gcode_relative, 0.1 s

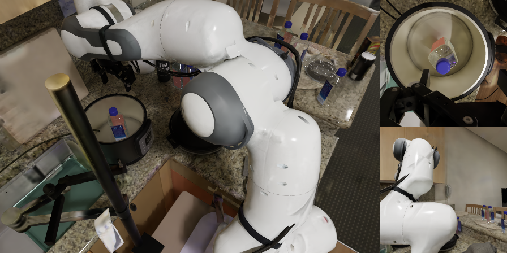R 208 626 322, 1 1 -100, 14 -99 -1, 88. Camera -211 69 934, 52 33 -79, 53 -85 0

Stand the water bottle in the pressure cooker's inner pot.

G91 G1 X0.0 Y0.0 Z0.0 A0.0 B0.0 C0.0 S88.1
